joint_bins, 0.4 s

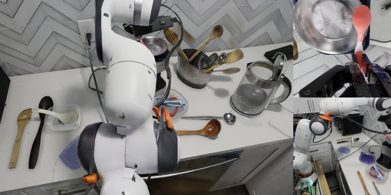R joints -18 24 -4 -60 8 107 -26, 730 -246 332, 38 -4 -93, -6 100 -6, 13. Camera -1 -39 865, 59 -20 -78, -31 -95 0

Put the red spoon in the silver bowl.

121 139 127 138 132 132 129 0
